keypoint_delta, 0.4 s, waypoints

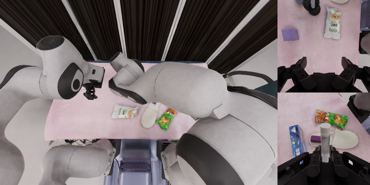R 41 679 265, 48 84 -24, -42 -1 -91, 19. L -233 541 234, 1 100 1, -7 1 -100, 85. Camera 863, 0 93 37, 100 1 0

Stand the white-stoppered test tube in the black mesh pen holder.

R490541508494500485510501520
